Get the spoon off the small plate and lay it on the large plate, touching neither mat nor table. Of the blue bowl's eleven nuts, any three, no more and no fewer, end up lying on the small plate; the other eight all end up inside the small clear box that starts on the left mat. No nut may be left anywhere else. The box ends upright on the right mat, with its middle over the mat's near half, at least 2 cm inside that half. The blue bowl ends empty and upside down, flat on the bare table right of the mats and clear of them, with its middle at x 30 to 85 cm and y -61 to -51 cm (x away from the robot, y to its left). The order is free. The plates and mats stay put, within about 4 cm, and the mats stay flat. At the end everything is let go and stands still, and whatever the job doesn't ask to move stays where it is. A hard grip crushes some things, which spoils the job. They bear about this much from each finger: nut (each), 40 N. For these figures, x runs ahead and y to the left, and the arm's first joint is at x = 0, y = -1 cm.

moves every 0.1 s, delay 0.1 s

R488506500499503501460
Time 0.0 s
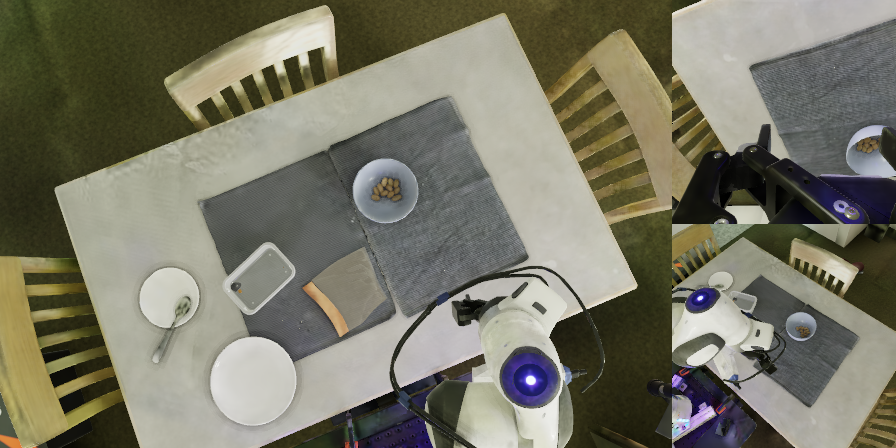C582 R572749249516595527402518495088e555655116

R475513500499506502460
R452524501498511503460
R433534502497515505467
R420541504496518506483
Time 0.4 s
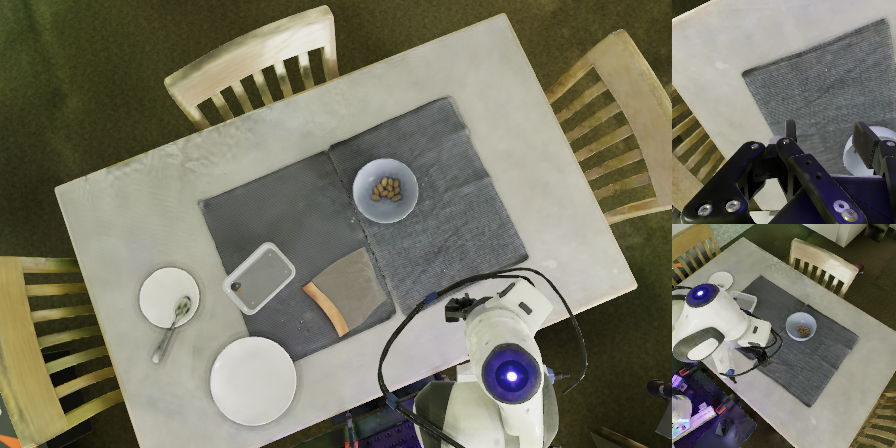C582 R564753248516595525401517501048e554654119

R416545505496519507489
R416546506495520507500
R416545508495521507500
R416543510495521507500
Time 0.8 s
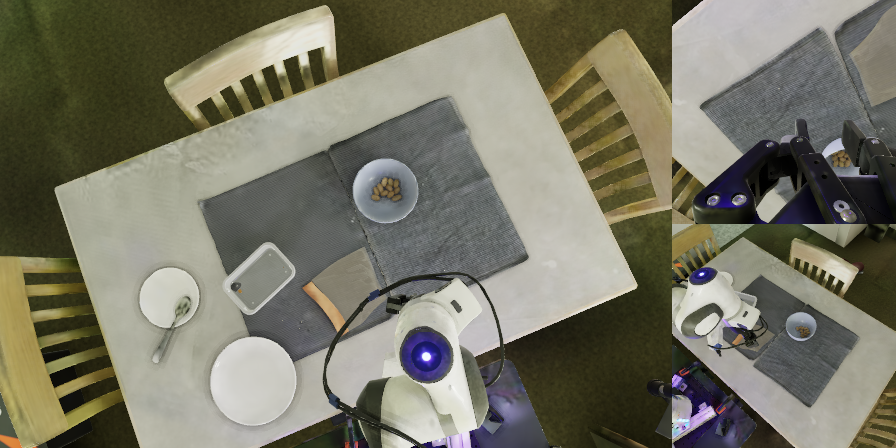C582 R540766247515597518403511519034e551651130

R414542512495521508500
R413543512495521508500
R412544511495521508500
R411545511495521508500
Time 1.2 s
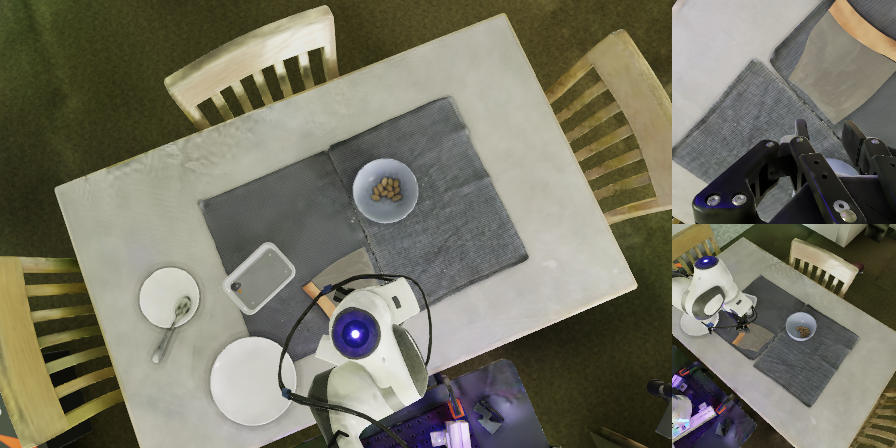C582 R516778248512599512408507539034e545650147

R410545510495521508500
R411545510494521508500
R412545511495521508500
R420541512496519507500
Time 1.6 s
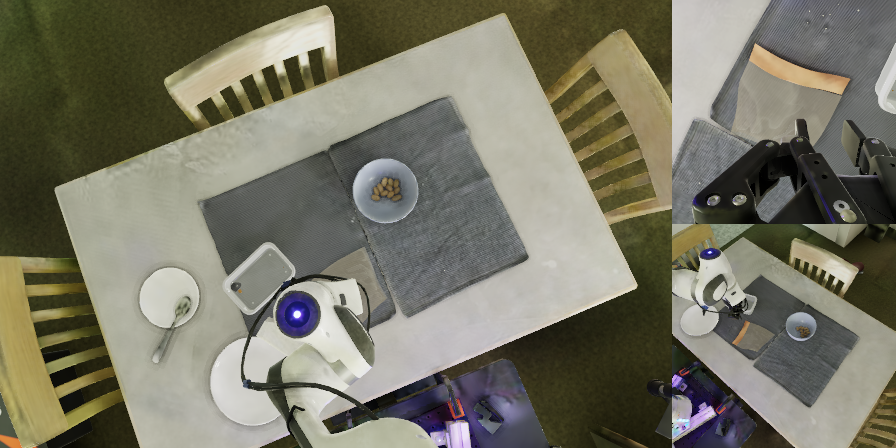C582 R490791248506600505418502557034e538654167

R428538512496516505500
R444530511497512504500
R456522511499510503500
R473512511500506501500
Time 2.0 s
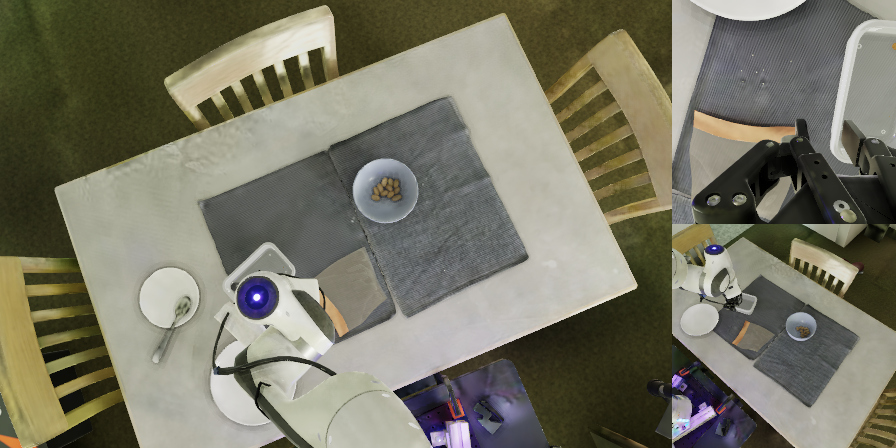C582 R470802249501600499428501570034e532661182

R486505510501504500500
R494500508
R498498507
R499497506
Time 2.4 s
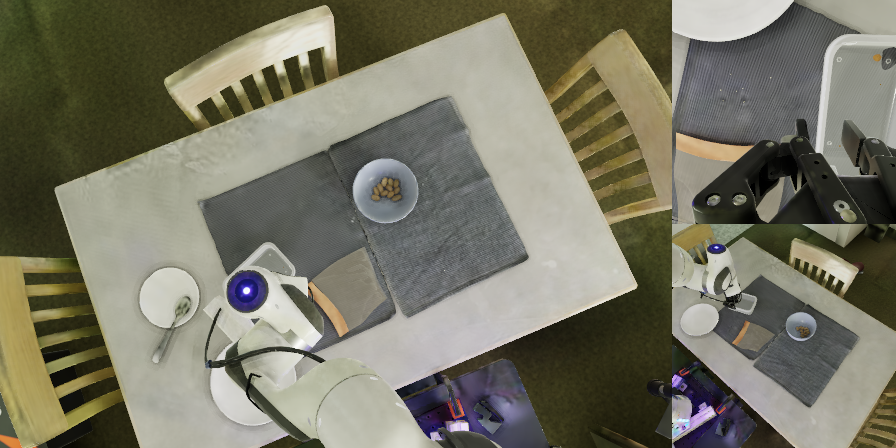C582 R466804250499600498431501572034e529664186

R499498506
R499498505
R499499503
hold
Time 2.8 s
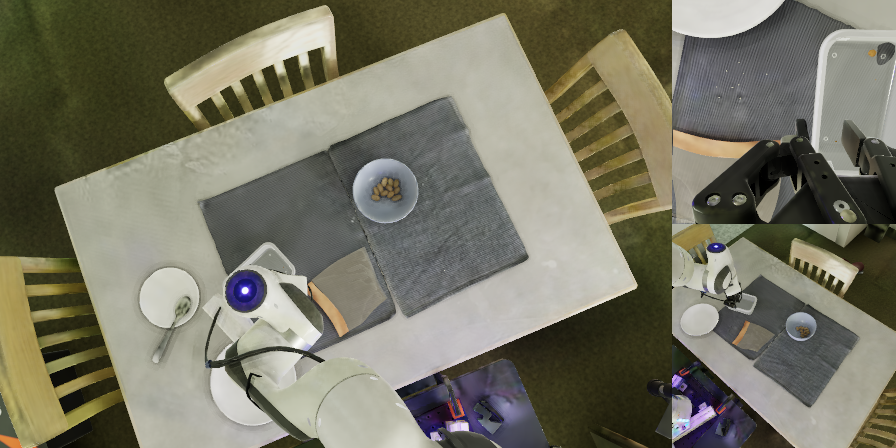C582 R465804251500600500431500573034e529664186

hold
hold
hold
hold
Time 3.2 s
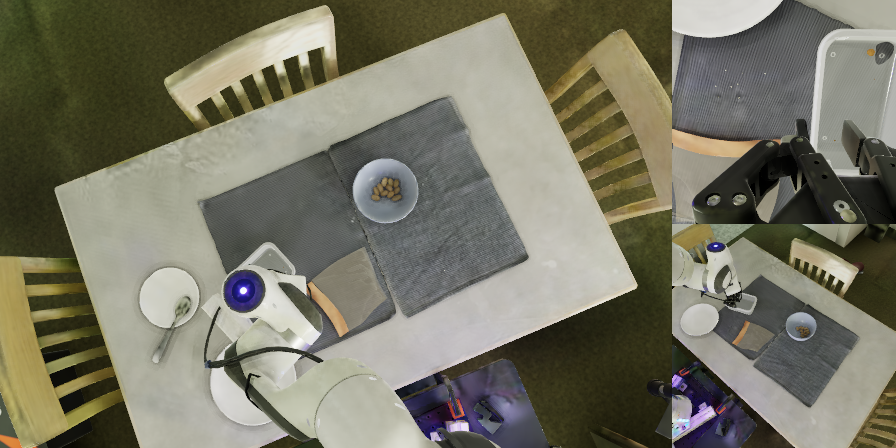C582 R465804251500600500432500573034e529664186

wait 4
R499509499
R498517499
R498520499
R496521500
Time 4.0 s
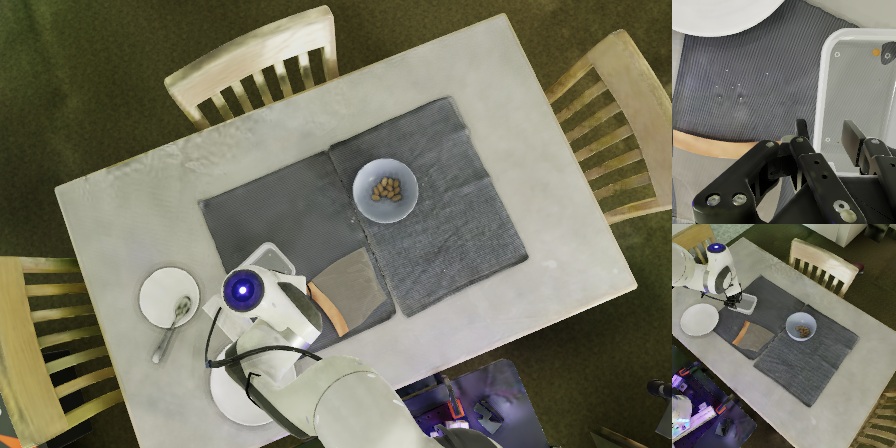C582 R466806251502600499431502573034e528665187

R496519502
R496516502
R496513502
R496509502
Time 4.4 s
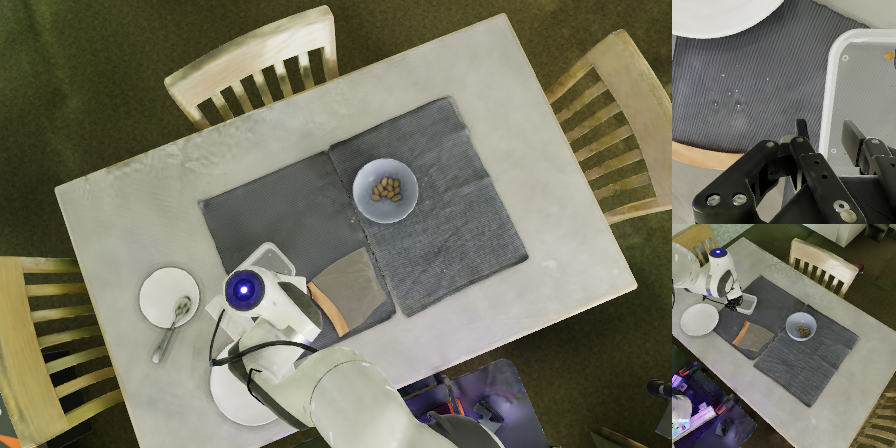C582 R466812251502600498431503573034e527668190

R496508502
R496508502
R496509502
R497509502
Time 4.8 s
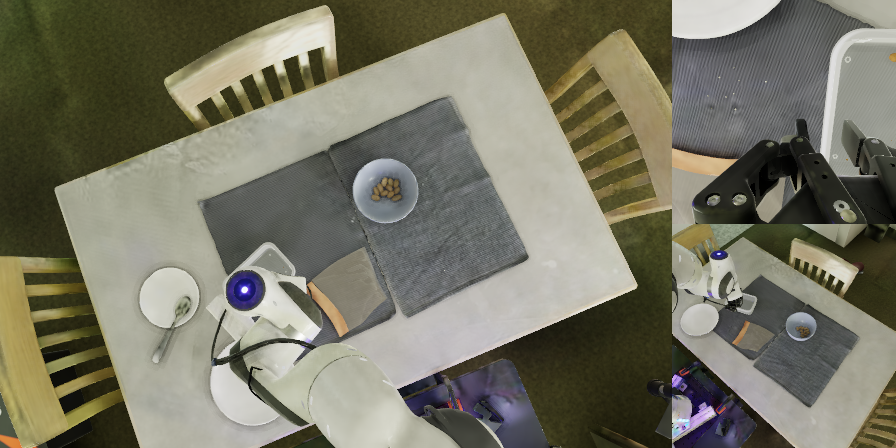C582 R466814251502600498431503573034e526669192

R497506502
R497504502
R496501502
R496500502
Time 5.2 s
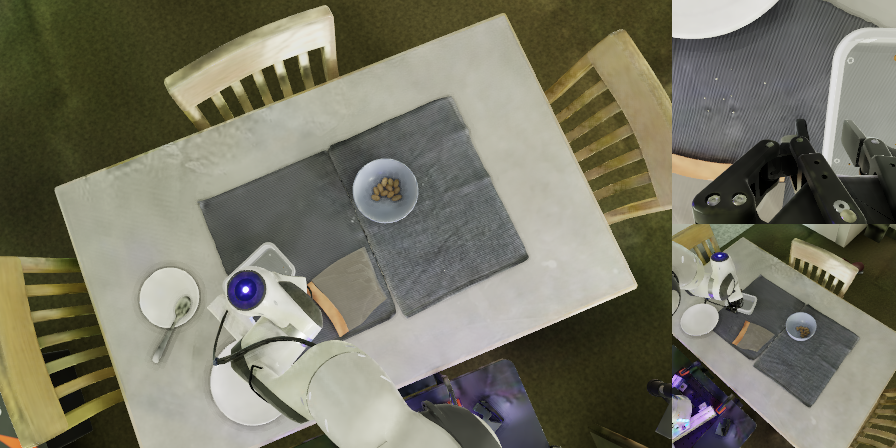C582 R466816251502600498431503573034e525670193

R497500502502500502466
R497500502501500502466
R498500501501500502469
R500501499501500501486
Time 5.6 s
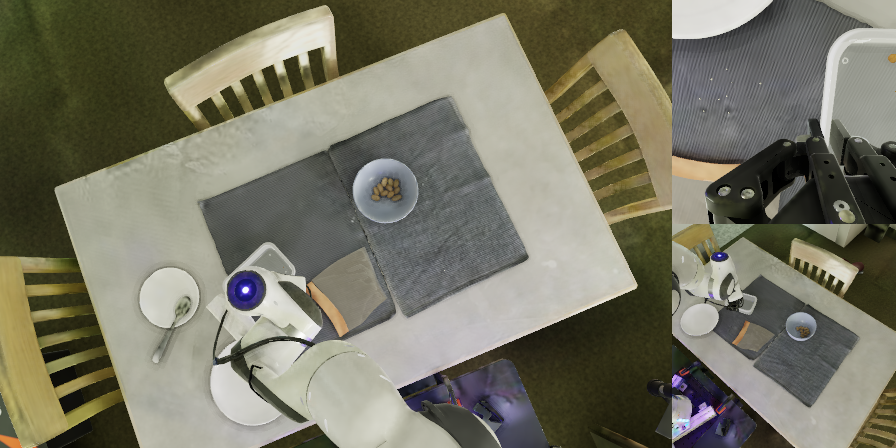C582 R465816251501600499431501573009e525670193

hold
R501501498
R502500497
R502500497
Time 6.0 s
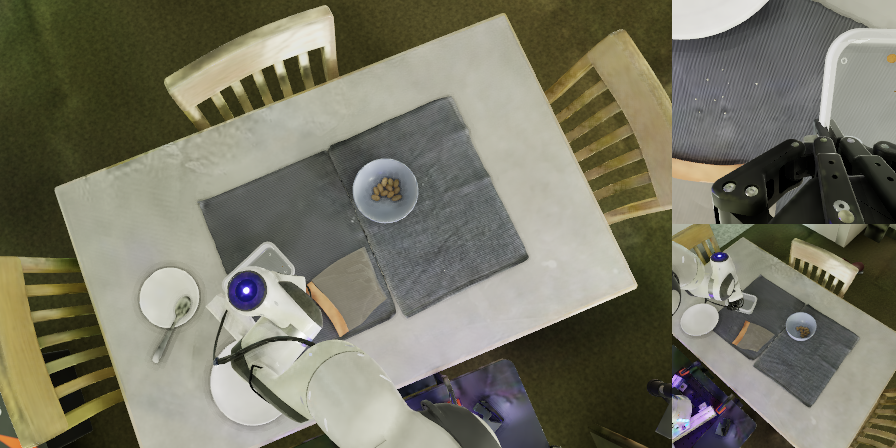C582 R464816252500600500431500573005e525670193

R502500497
R502500497
R502500497
R502500497
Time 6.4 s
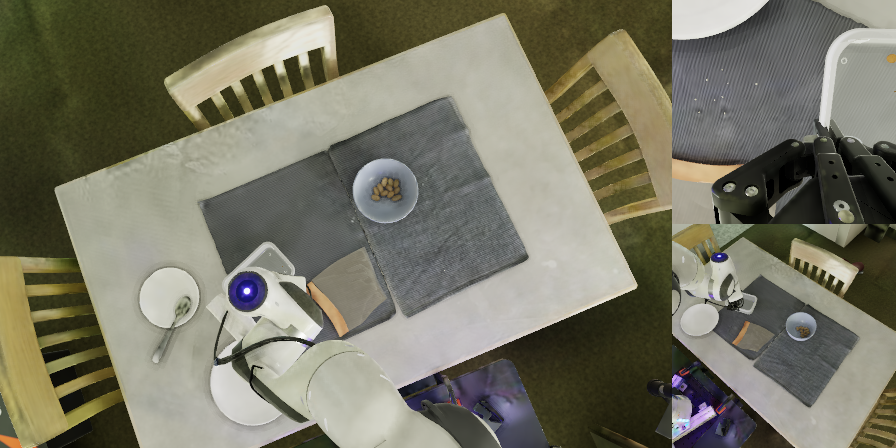C582 R464816252500600500431500573005e525670193

R502500497
R502500497
R502500497
R502500497
R502500497
R502500497
R502500497
R502486498
R503473498499499500496
R512464500499497500496
R522456502499494499496
R546457505498491500496
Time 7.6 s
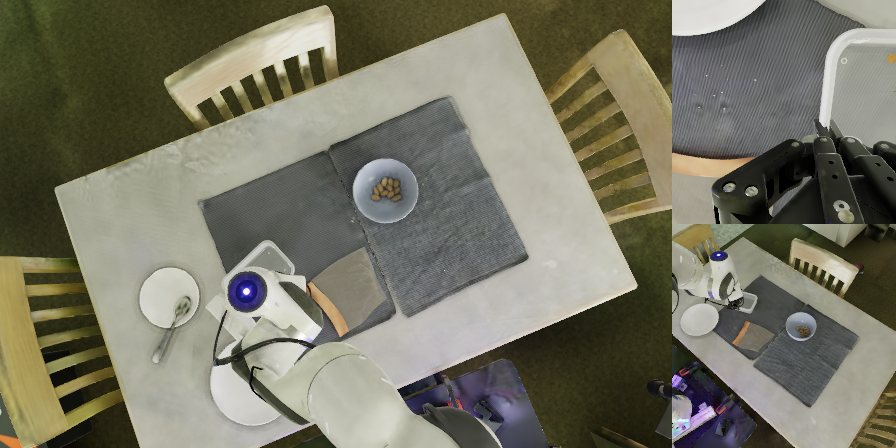C582 R465813253500600501430499572005e527669191

R565462509498490500496
R582467511498489500496
R589470512498488500496
R590471512498487501496
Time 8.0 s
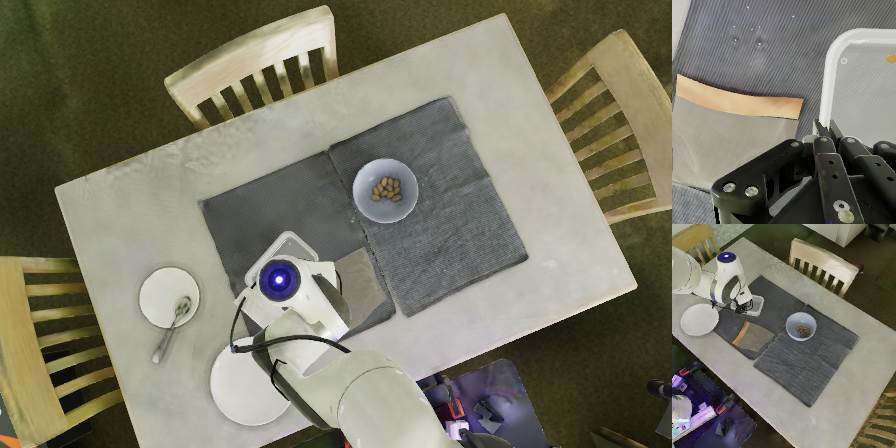C582 R483805258501600501424500565005e534663186

R588471512498487501496
R587471512498487501496
R586471513498487501496
R585471513499487501496
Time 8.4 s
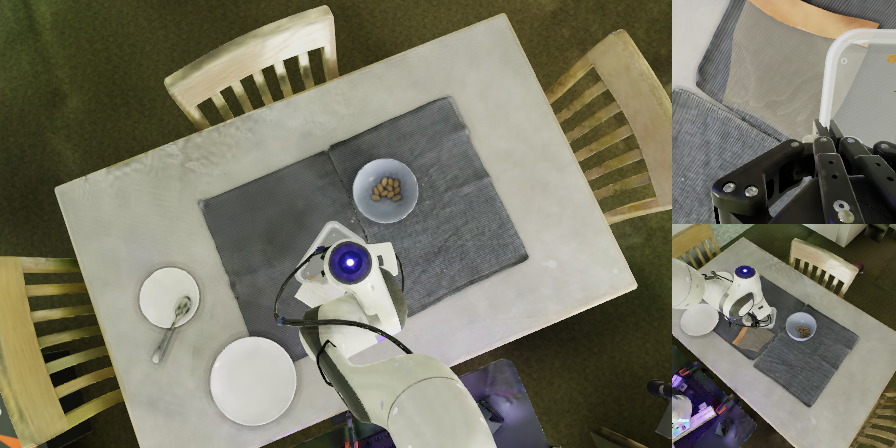C582 R514800264501600501415501553005e544658180

R584471514499487501496
R583471514499487501496
R582471514498487502496
R581475515498487502496
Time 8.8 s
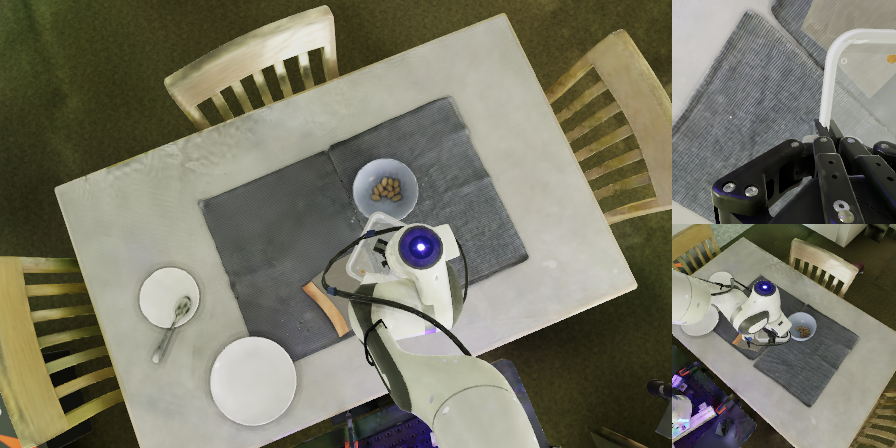C582 R542795269502600501409502542005e550656177

R580479519498486503496
R570495519498485503496
R560510519498485503496
R542534518498485504496
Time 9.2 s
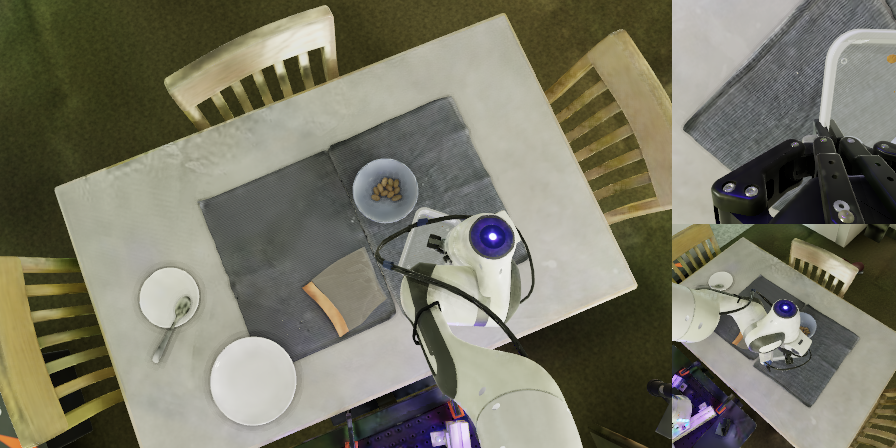C582 R564792272503600501405503531005e554656177

R529554518498485504496
R516559518499487504496
R508558516499490503496
R504543515500493503496
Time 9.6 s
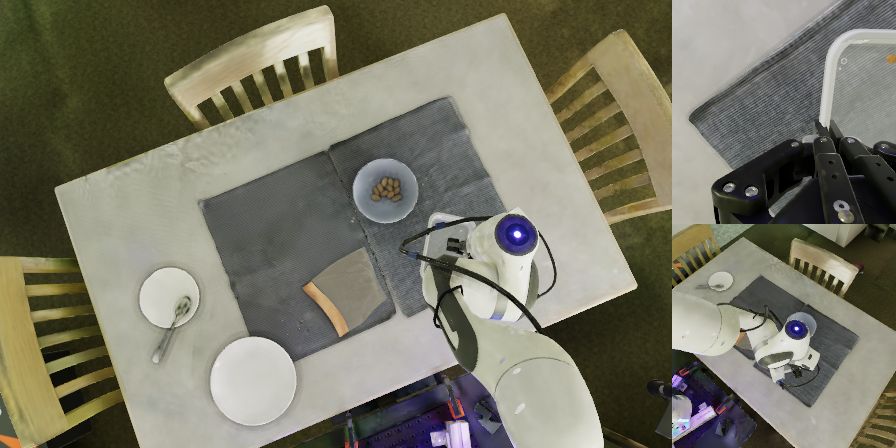C582 R574805273502600500402502519005e559661186

R503529514500495502496
R503514513500496501496
R504505512500497501496
R504500512
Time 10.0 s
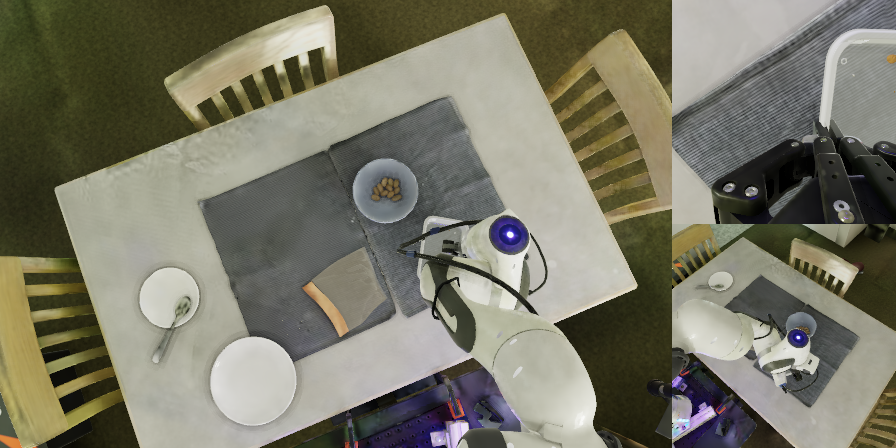C582 R574816274501600499401501516005e562667194

R504502510
R504502509
R504501509
R504501509
R504501509
R504501509
R503501508
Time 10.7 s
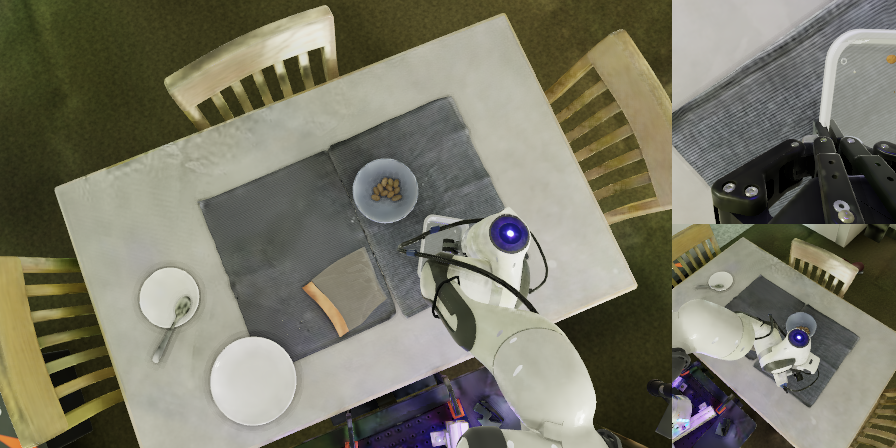C582 R574816275501600499401501515005e562667195

R503501506
R502501502
hold
R498501498
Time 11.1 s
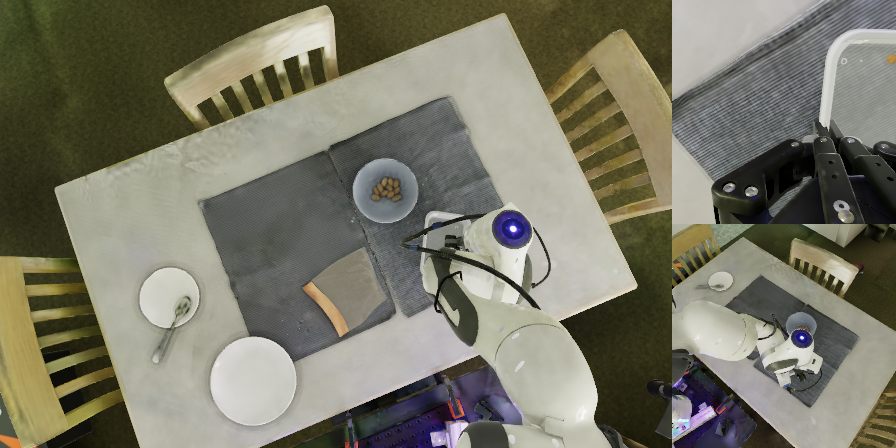C582 R575816277501600500401501513005e562668196

R497501497
R497501497
R497501497
R497501497
R497501497
R497501498
R497501498
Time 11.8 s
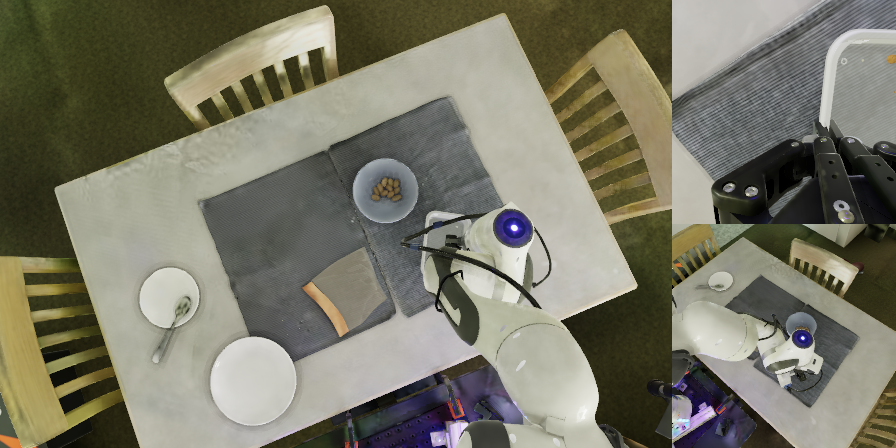C582 R575816277500600500401500513005e563668196

R497501498
R498501498500501500530
R498501498500500500530
R498500498500500500529
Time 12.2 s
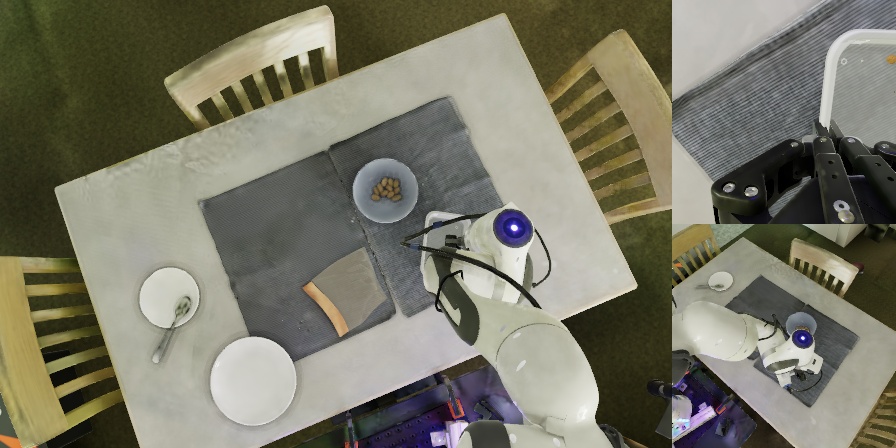C582 R575817277500600499401500513012e563669196

R499498501501501500515
R501495503
R502494504
R502494504
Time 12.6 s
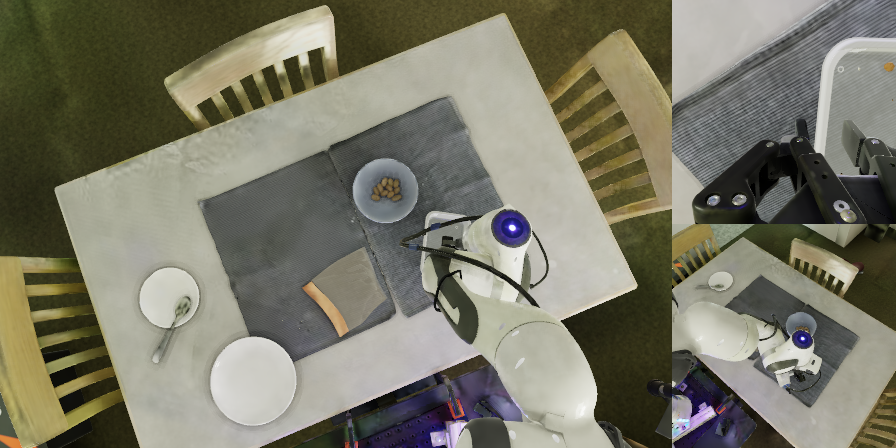C582 R574818276499600498401500514034e563669197

R502494504
R502494503
R502495501
R501496500
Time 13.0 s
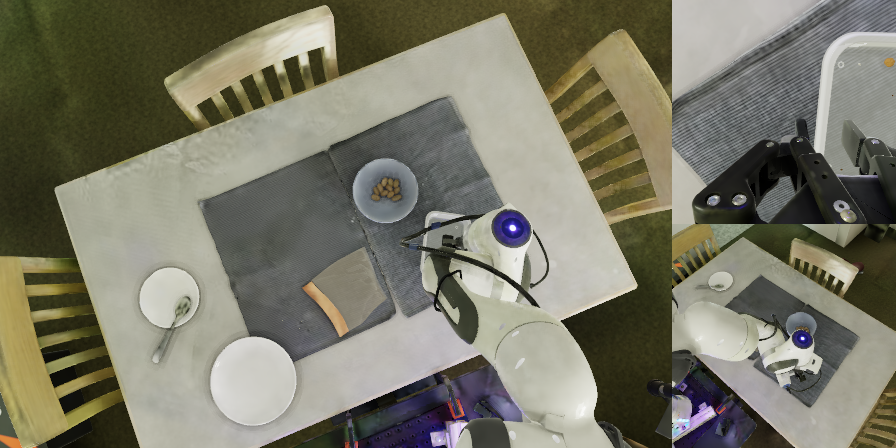C582 R574817277500600499401500514034e563669197

R501497499
R501486498
R501474497
R495465494
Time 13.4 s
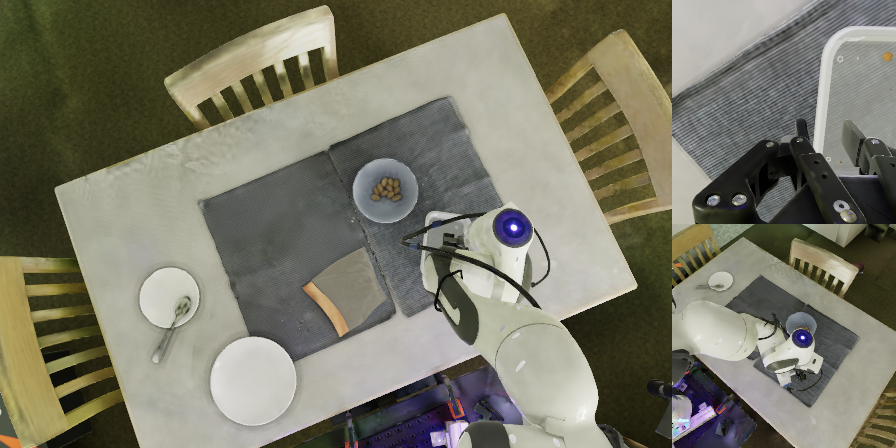C582 R575815278500600500401500514034e562668195

R488460491499501500500
R468470483
R449482477499502500500
R428494469498503500500
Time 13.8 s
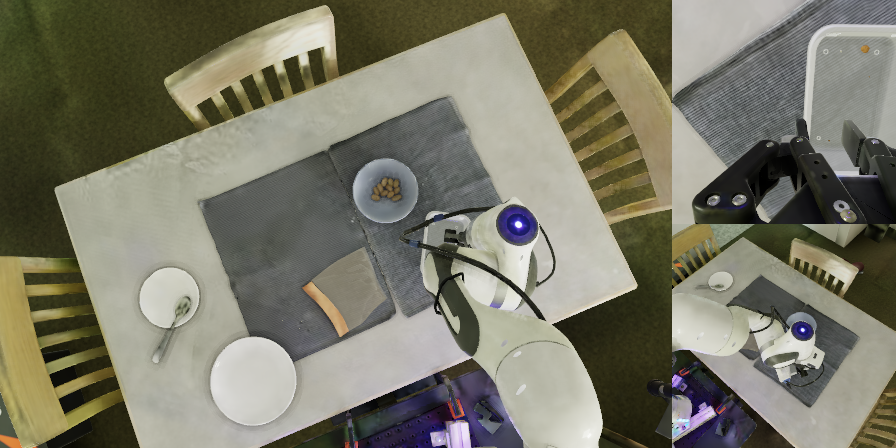C582 R572805278500600501401500515034e559663189

R416501465498503500500
R411503465499503500500
R412503466500503500500
R415502467500504499500
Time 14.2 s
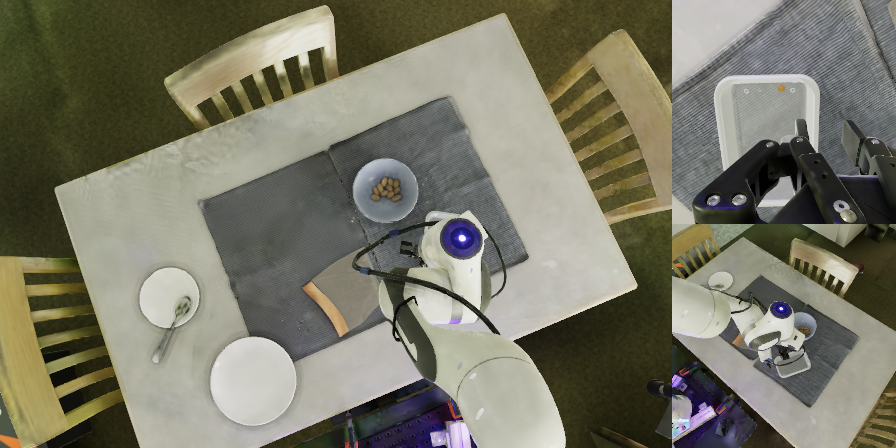C582 R546805270499600499402500519034e552660185

R417501468501504499500
R418500469501503499500
R418501470501503499500
R419501470501502498500
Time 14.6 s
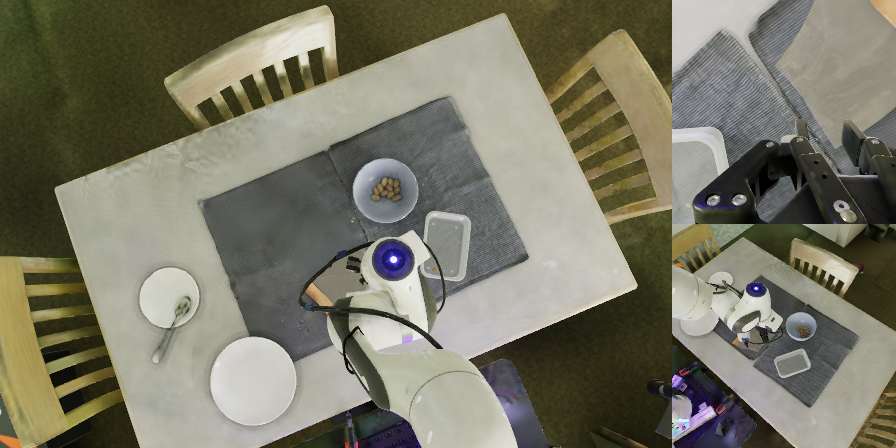C582 R519805261498600499403499524034e544659182

R420501471501502498500
R419502473501502498500
R418503475501502498500
R416504478501502499500
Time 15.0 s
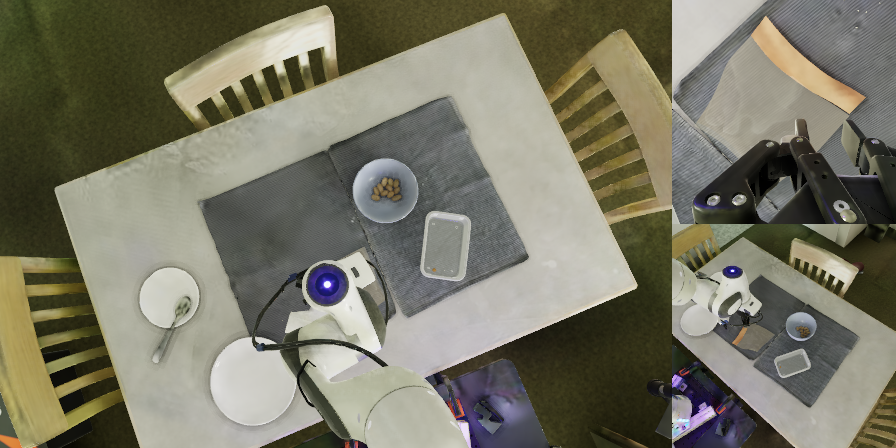C582 R493805251499600499404499528034e537659180

R414507479500502499500
R413511480499502498500
R412513481499503498500
R411515482499503498500
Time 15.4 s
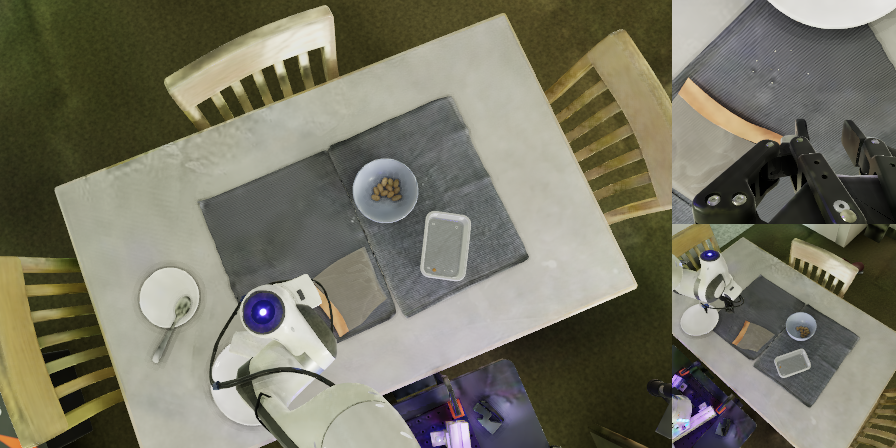C582 R468803243498600501405498532034e529660179

R410516482499503497500
R410516482499502497500
R410516482499502497500
R411516483499502497500
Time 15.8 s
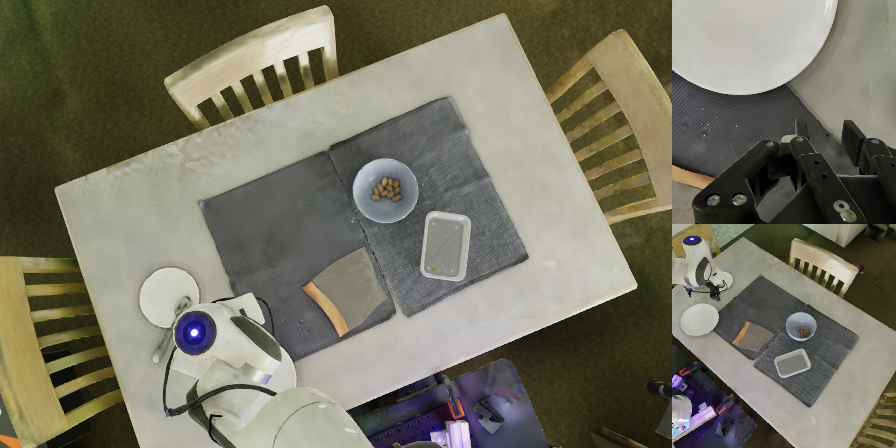C582 R441804235498600500407498536034e519666182

R412517484500503497500
R420517488500503497500
R427518491501502497500
R444518497501501497500
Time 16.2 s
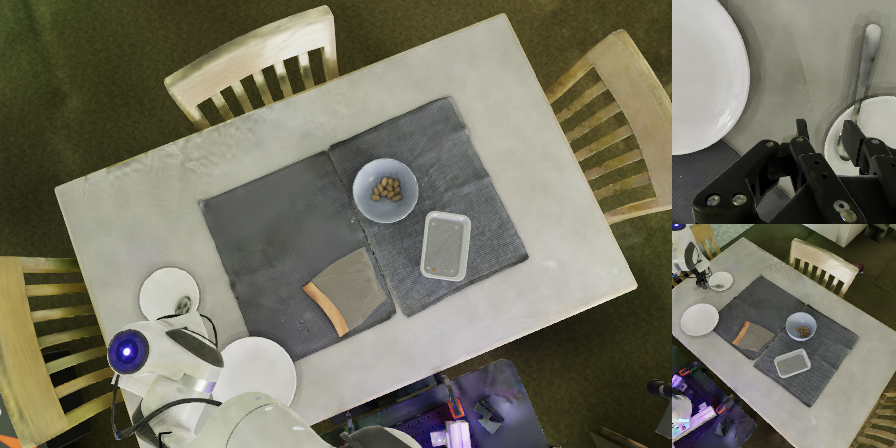C582 R416804226497600498408498539034e507674183

R457517501502501497500
R474516506502501497500
R487515508502500497500
R495513509502500497500
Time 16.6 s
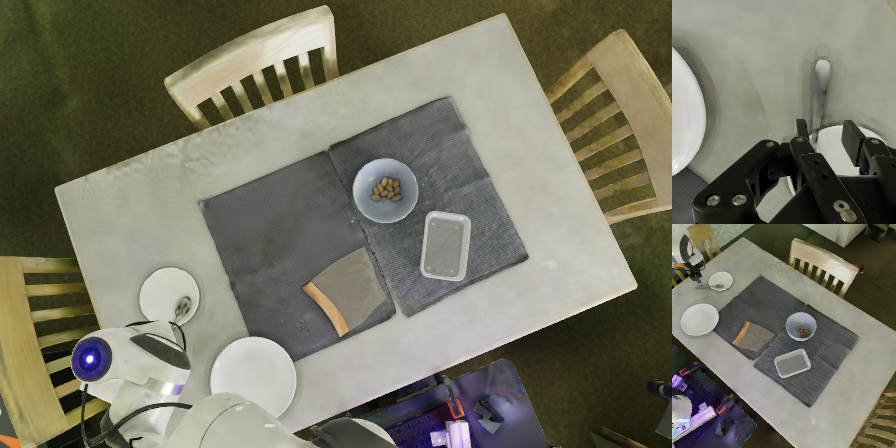C582 R403805224497600498409498540034e500680184

R498512508502499496500
R499511507502499496500
R498512506502499497500
R497511505
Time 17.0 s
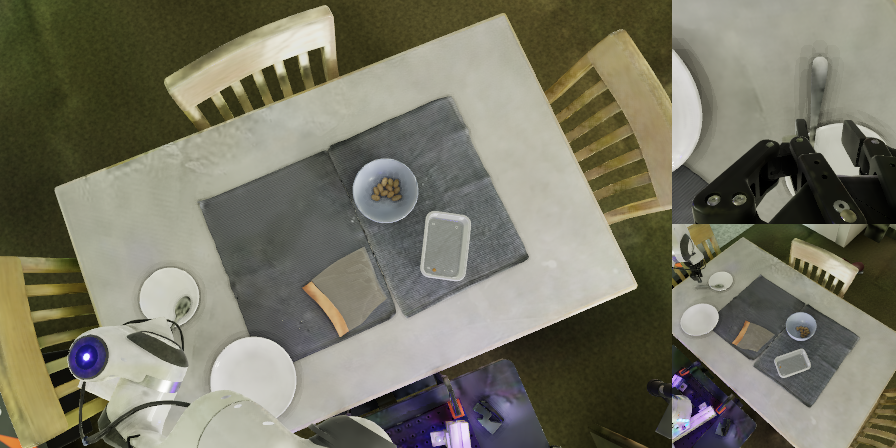C582 R403806225499600498409499540034e499682184

R497510503
R498505502
hold
R500497500
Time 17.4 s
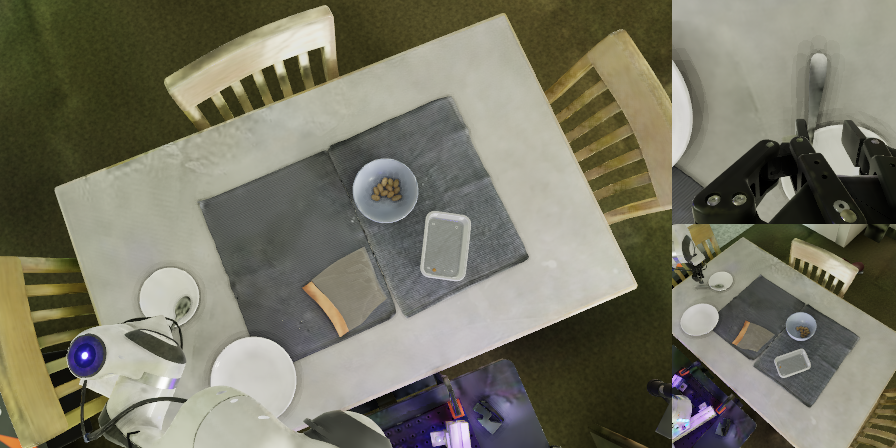C582 R402809226500600499408500540034e498684185

R502496500
R502497499
R503498499
R503498499
R503498499
R503498499
R503498499
R503498499
R503498499
R503498499
R503498498
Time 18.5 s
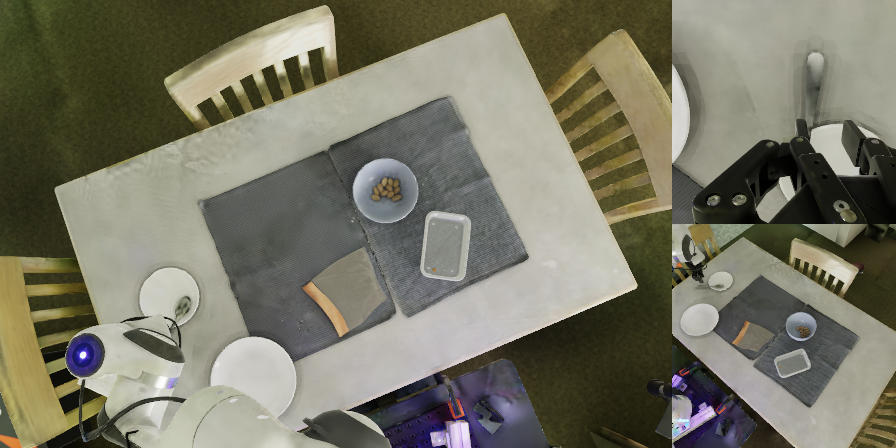C582 R402809226500600499408500540034e498685185

R503499498
R502500499
R501500499
hold
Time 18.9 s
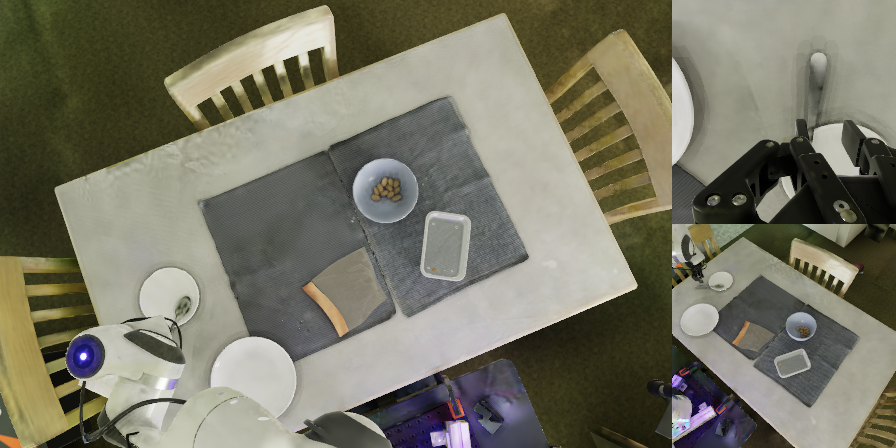C582 R402808226500600500408500540034e498684185

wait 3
R499512500500501500500
R500524499500502500500
R499534499
R496542499500502501500
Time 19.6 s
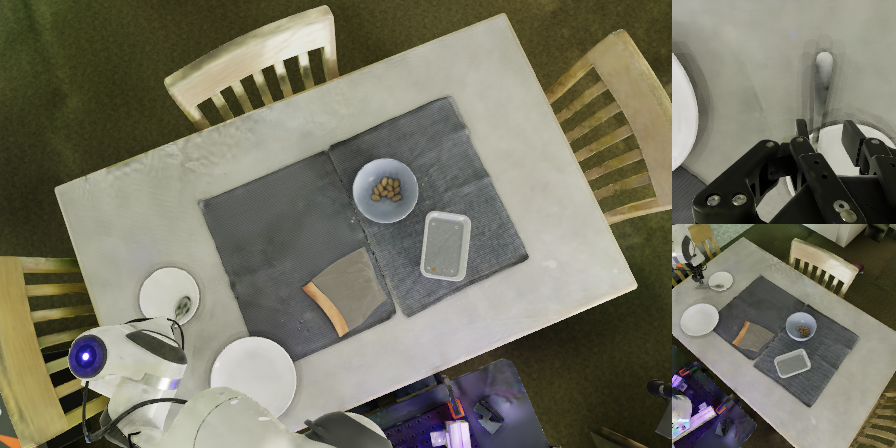C582 R404811225501600499409502541034e497685185

R493542500
R491538501
R490527502
R489517504
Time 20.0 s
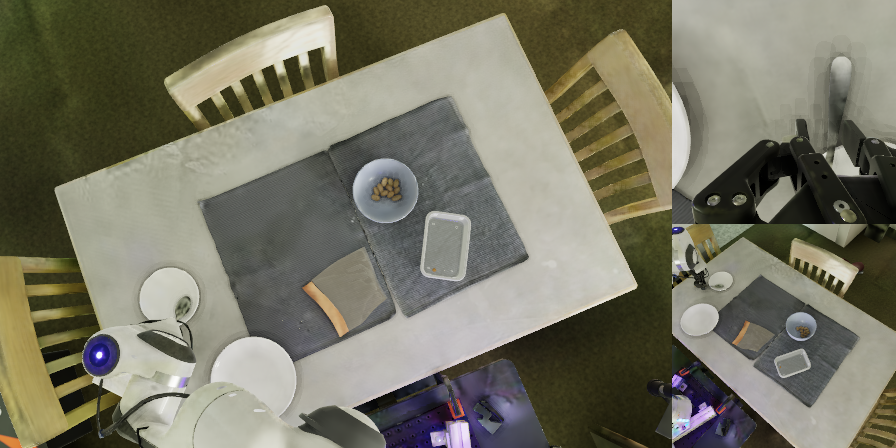C582 R405819224501600498410502543034e496688186

R488510504
R488507505
R488507505
R488507505
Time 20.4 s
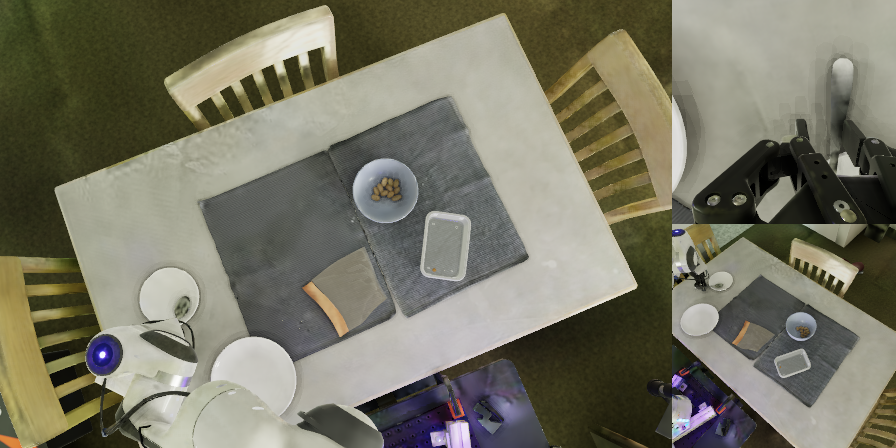C582 R405821224501600498410502543034e495689187

R489508504
R492508503
R495506502
R498503501
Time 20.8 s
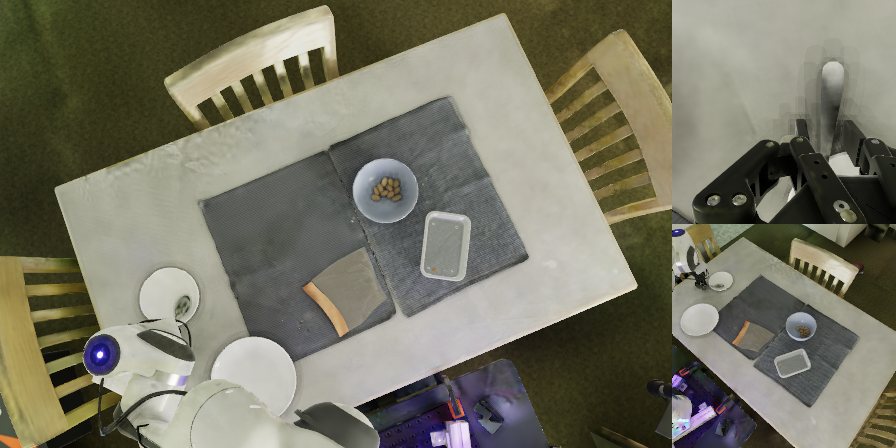C582 R403822225500600499409501542034e494691187

hold
R501497500
R501497500
R502497499
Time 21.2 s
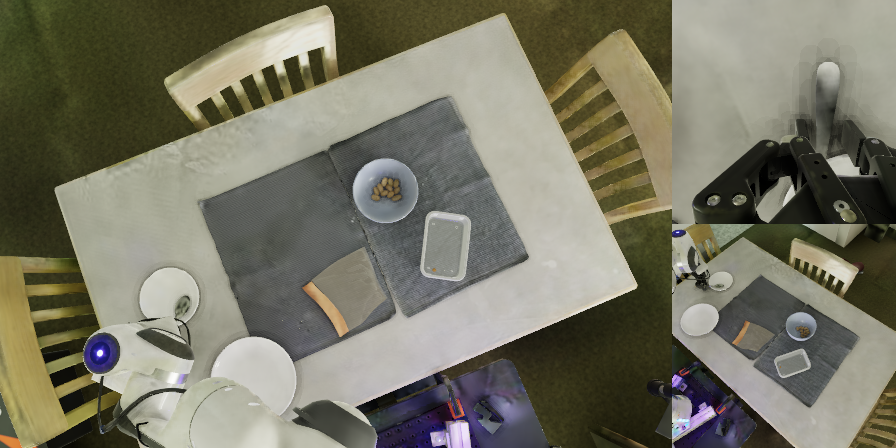C582 R402823225500600499409500542034e493692187

R502498499
R503498499
R503498499
R503498499
R503498499
R503498499
R503498499
R503498499
R503498499
R503498499
R503498499
R503499499
R502499499
hold
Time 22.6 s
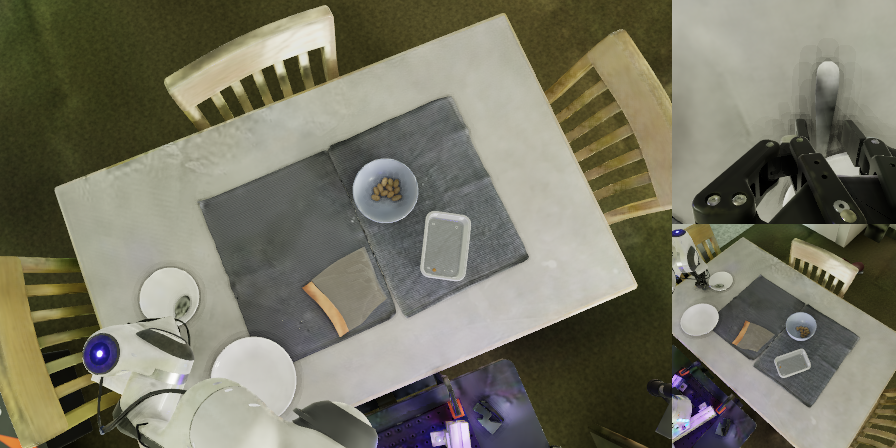C582 R402823225500600499409500542034e493692187

hold
hold
R500500500500500500466
R500500500500500500466
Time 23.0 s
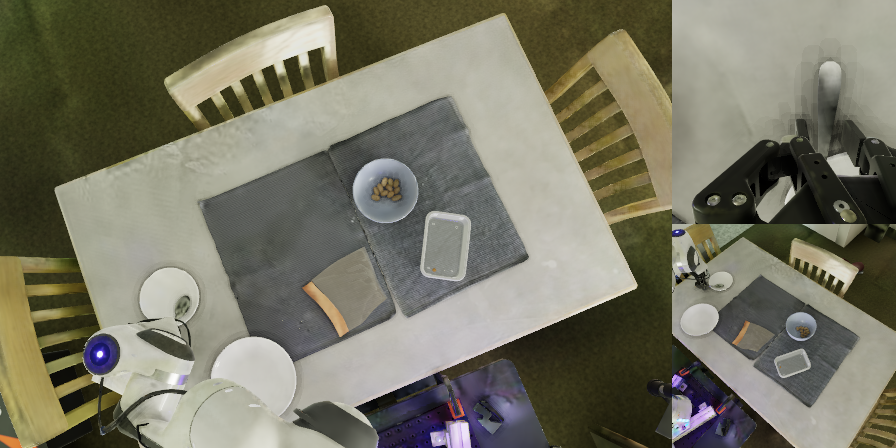C582 R402823225500600500409500542033e494691187

R500500500500500500468
R500500500500500500486
R500500500500500500490
R500500500500500500490
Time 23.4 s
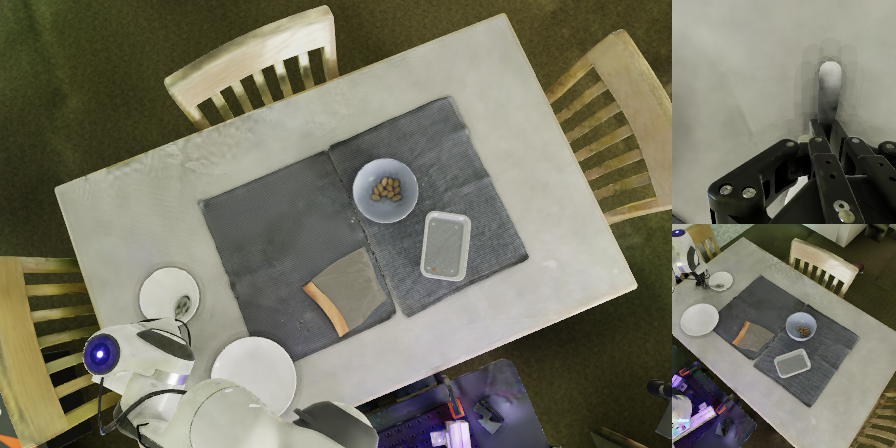C582 R402823225500600500409500542011e494691187

R500500500500500500490
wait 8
R500489500
R500477500
R506470497
R511466492
R528475481499499500490
R543485471
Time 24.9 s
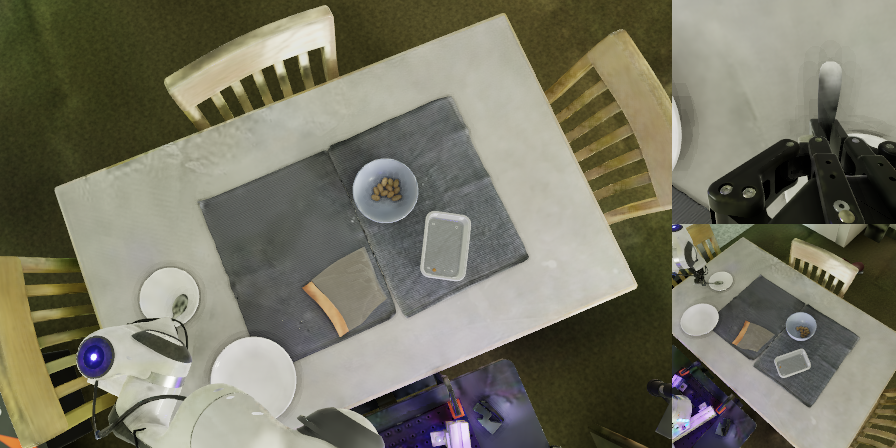C582 R405814225501600501409500542011e497685185

R559493460498499501490
R569497454498498502490
R575496450498498502490
R577494450499499503490
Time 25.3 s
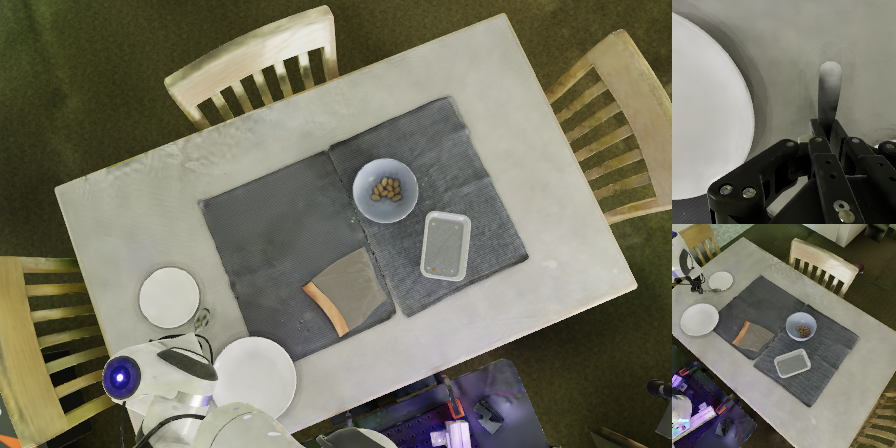C582 R420814216503600500408502540011e504675181

R572491453499499503490
R566490457499499503490
R552493465499499503490
R540497472500500504490
